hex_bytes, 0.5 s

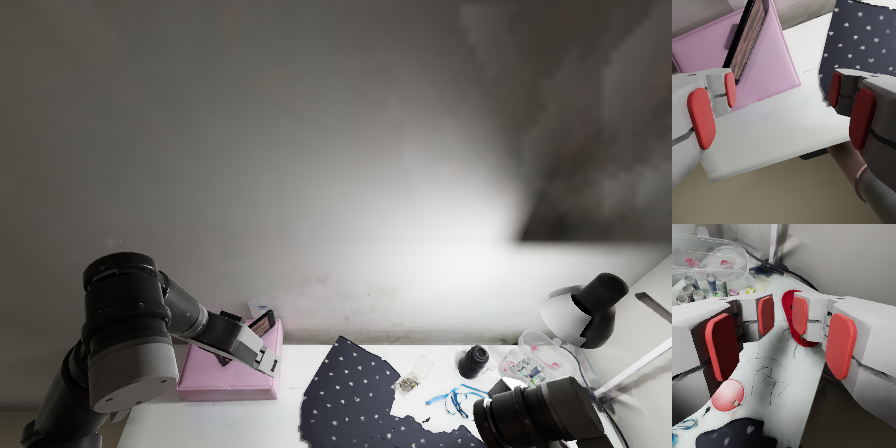R 494 759 166, 70 70 16, 41 -21 -89, 25. L -174 666 260, 7 98 20, 93 1 -36, 106. Base. Camera 905, 1 72 69, 100 -1 0

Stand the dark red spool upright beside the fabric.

800800800800800800C4380080080080080080001982986A888
